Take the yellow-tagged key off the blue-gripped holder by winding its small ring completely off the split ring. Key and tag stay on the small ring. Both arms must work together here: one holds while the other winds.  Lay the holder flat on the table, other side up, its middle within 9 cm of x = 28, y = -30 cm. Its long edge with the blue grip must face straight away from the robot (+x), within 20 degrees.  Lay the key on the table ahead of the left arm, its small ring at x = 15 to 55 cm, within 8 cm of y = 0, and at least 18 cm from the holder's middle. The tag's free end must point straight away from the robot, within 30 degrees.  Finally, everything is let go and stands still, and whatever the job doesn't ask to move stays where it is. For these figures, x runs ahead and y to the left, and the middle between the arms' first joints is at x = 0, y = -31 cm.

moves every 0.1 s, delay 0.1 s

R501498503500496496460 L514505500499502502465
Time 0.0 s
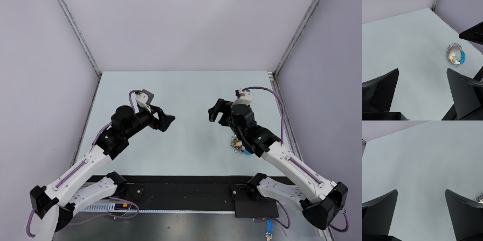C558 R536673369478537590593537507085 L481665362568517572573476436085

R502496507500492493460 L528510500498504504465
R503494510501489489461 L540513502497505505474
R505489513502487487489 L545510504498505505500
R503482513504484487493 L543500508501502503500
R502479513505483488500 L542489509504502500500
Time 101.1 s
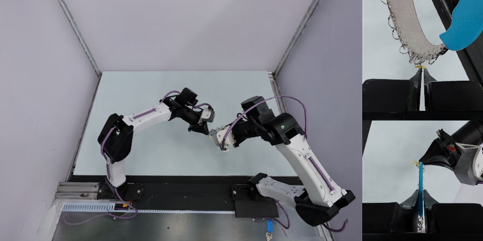C558 R537670340440576523464448577007 L527699354582548469465499406002

R498499499 L501500497497501499498
L501500497
L501500497
L501500498
hold
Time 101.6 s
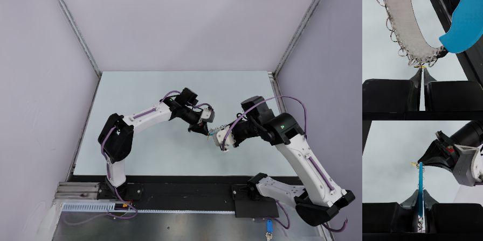C558 R537670340439576523464447577007 L527699354582548468464498407002

hold
hold
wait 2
L500500501502500505498
L500500501504500509498
L500500502506500513498
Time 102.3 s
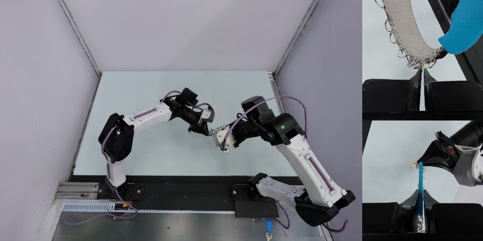C558 R537670340439575523464447577007 L527699353582547467464497407002

L498501501507500516498
L496503501508500518498
L494503501509500518498
L494503502510501518498
L494503502510501519498
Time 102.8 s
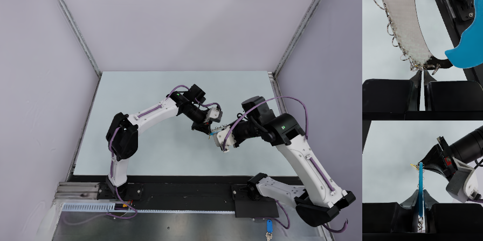C558 R537669340438575523464447576007 L529698354573561469465495407002

L492505502507501515498
L492506500505501511498
L491506498504501507498
L492504500503501505498
L493503501504501504498
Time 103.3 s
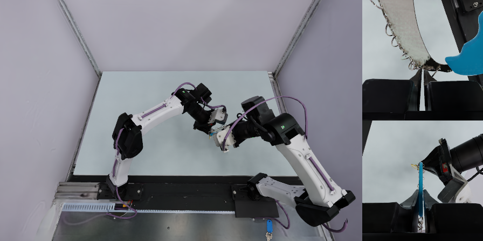C558 R537670340439576523464447577007 L529698354565570471465495407002

L494503502504501504498
L495502502503500503498
L497500501502500502498
hold
hold
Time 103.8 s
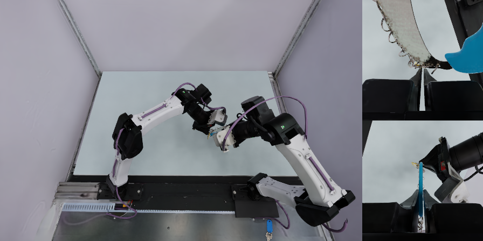C558 R537670340439576523463447577007 L527699354563573473464496407002

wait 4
L502499499
L503499499
L503499499
L503499499
L502500500
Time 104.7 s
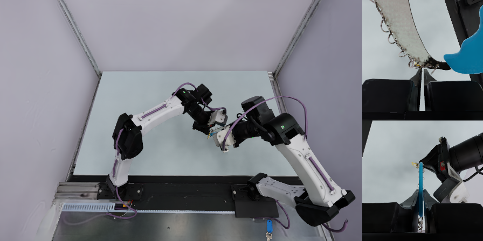C558 R537670340439576523463447577007 L527699354562573473464497407002

L502500501500499500514
L502500501500499500510
L501500501500500500509
hold
hold
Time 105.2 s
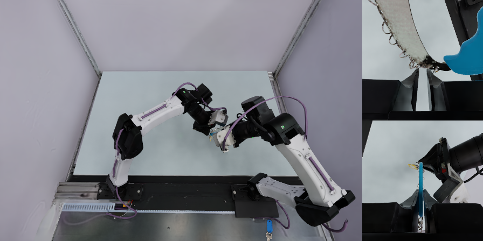C558 R537670340439576523463447577007 L528698354563573474464497407013

L500502500
L497502501
L494501502
L490499503
L488498503
L489499501497500494500
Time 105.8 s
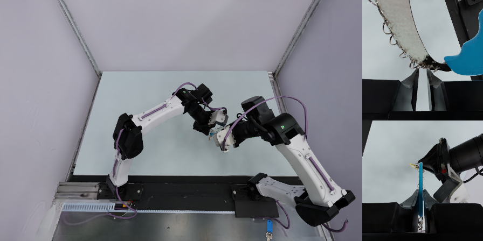C558 R537670340439576523464447577007 L528698354562573473464497407013

L490499501495500488500
L491499501493500482500
L496490501493500476500
L502481501495501472500
L504478499495501471500
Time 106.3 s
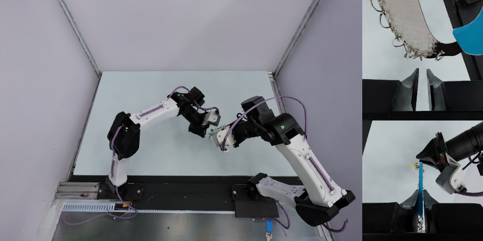C558 R537670340439576523464447577007 L524704355569566469465492407013

L505478499494501470500
L504480499494501471500
L503480500493501471500
L503479500494501471500
L502478499494502471500
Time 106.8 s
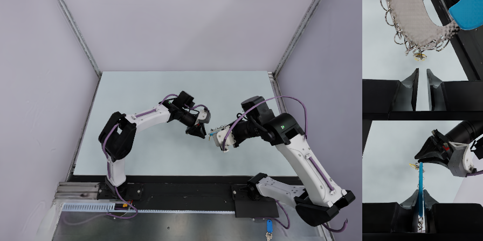C558 R537670340439576523464447577007 L524706354584542466466492406013

L501477500495502470500
L501476500496502470500
L500476501496502470500
L500479501496502471500
L499487500495502472500
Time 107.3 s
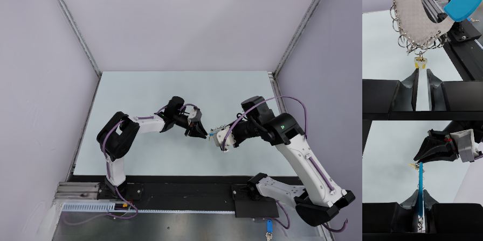C558 R537670340439576523464447577007 L526703354593514465465493406013

L495492499495501479500
L492492497497501484500
L490489496499501488500
L491486497501500491500
L492488499502499494500
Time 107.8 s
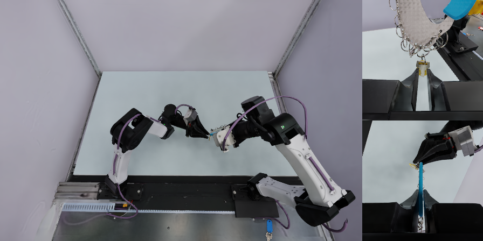C558 R537670340439576523464447577007 L527703354592496462462495408013

L492495500501498497500
L493500501
L493503502
L494503502
L496501503
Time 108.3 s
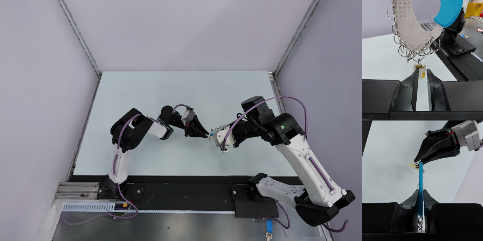C558 R537670340439576523464447577007 L526701354592493462462498408013

L498499502
L500498501
L501498501
L501498501
L501498501
L501498501
L501498501
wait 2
L502498499
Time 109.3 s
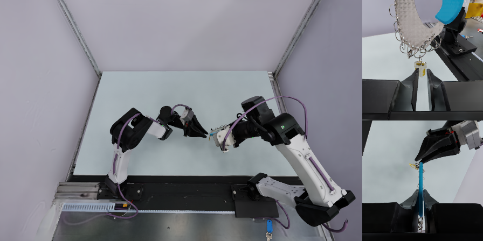C558 R537670340439576523464447577007 L525701354593493463463497407013

L503498499
L505498498
L506497497
L508496497
L508495497
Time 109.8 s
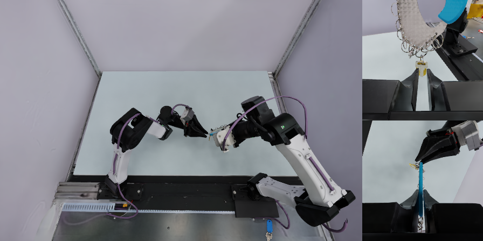C558 R537670340439576523464447577007 L526702355593493465464495407013

L507495498
L507494497503501498500
L506493498503502498500
L505493498503502498500
L505493498503502498500
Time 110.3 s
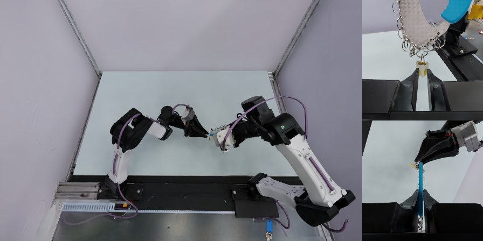C558 R537670340439576523464447577007 L526702355594493465465493407013

L505493498503502498500
L505494498503502498500
L503495498502501499500
L501498499
hold
hold
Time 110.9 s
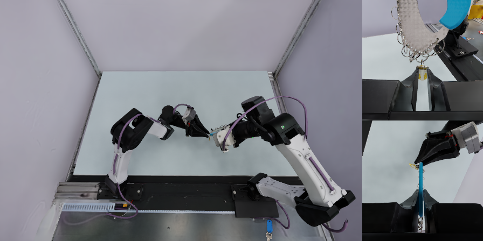C558 R537670340439576523464447577007 L527701354593492464464496407013

hold
L501499499
L502499498
L502499498
L501498498
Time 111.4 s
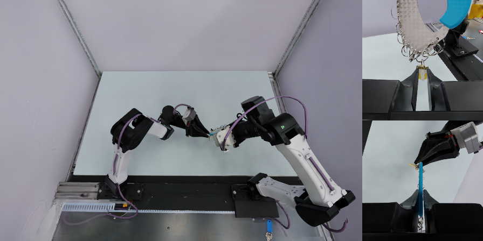C558 R537670340439576523464447577007 L528701354593493464464496407013

L501498500
L500498500
hold
hold
hold
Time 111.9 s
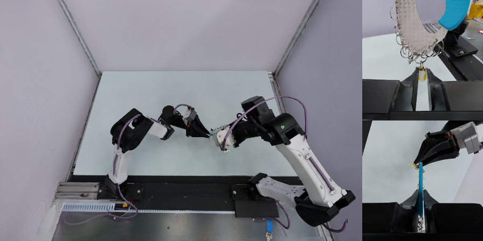C558 R537670340439576523464447577007 L528701354593493464463496407013

hold
hold
hold
L500501500500500500487
L500501500500500500487
L500501500500500500493
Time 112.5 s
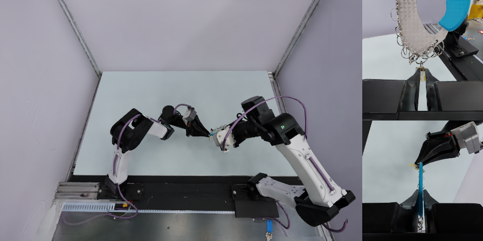C558 R537670340439576523464447577007 L528700354593493464464496407005

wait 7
L500499499
L499498499
L499497498
L499496498
R498499502496505501495 L499496497501500502498
R496497504492511502495 L498496497501499504498
R495496506488516503495 L498497496501499505498
R494493508487519503495 L498500496501498506498
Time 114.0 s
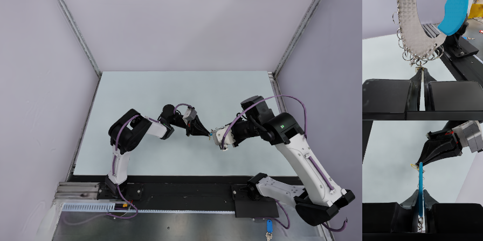C558 R537670340439576523466449579007 L528699354593493464464497407002

R495495509486521503495 L498502496501498507498
R497497508485522502495 L498504495501499508498
R498497508484523502495 L497505496501498508498
R498497508484523502495 L497506496501498508498
R499497507484523502495 L497506496501499508498
